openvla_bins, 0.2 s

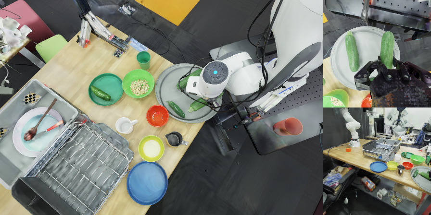R 215 -39 818, 19 17 97, 49 84 -24, 44. Camera 854, 0 -28 -96

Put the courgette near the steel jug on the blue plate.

128 128 128 128 128 128 125
